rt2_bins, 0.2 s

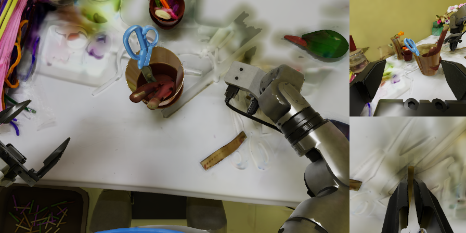R 273 -226 21, 0 -1 -100, 87 -49 0, 7. L 202 174 201, 71 -71 -4, -70 -69 -19, 80. Camera 147 -2 704, 13 -6 -99, -1 -100 6

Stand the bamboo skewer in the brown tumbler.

0 128 128 133 128 128 128 244 128 128 128 128 128 128 7
